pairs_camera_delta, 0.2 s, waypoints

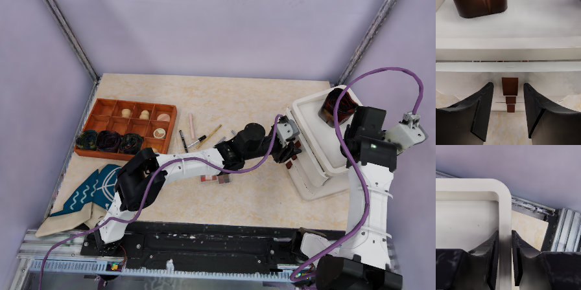R 436 43 704, 78 10 62, 28 83 -48, 15. L 247 -1 792, 96 -19 22, 28 84 -47, 40. Camera 894, 1 -50 -87

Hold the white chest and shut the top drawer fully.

R: position x=+0 y=+0 z=+0 rotation rx=+0.2 ry=-0.1 rz=-0.6 grip=-15 | L: position x=+16 y=+3 z=+6 rotation rx=-0.8 ry=-0.4 rz=+0.0 grip=-1
